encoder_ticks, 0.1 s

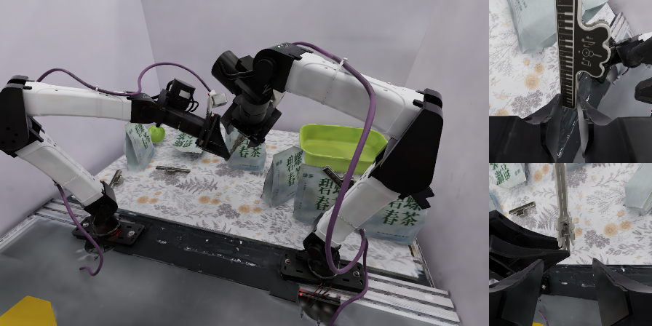R joints 68 71 83 -71 33 81, 162 -66 283, 68 20 -70, -20 -87 -45, 56. L joints -47 71 53 -13 28 -23, 175 -18 216, 18 -87 -46, -71 -44 55, 19. Camera -365 -186 576, 80 17 -57, 20 -98 -1
2827,2851,2996,1246,2429,2973,56,1509,2854,2654,1896,2364,1782,19

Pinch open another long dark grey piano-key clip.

2827,2851,2996,1246,2429,2973,56,1508,2854,2654,1894,2366,1785,0
